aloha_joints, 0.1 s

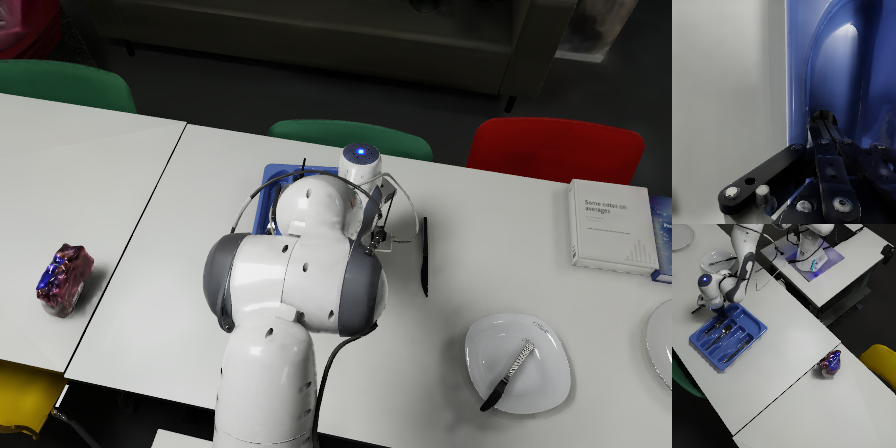R joints 4 43 -4 -101 4 143 -10, 654 -3 19, -1 -1 -100, -14 99 -1, 0. Camera 12 -95 1110, 53 12 -84, 22 -98 0
[0.071, 0.752, -0.072, -1.758, 0.078, 2.498, -0.169, 0.00]

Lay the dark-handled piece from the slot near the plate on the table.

[0.063, 0.703, -0.062, -1.855, 0.093, 2.552, -0.179, 0.00]
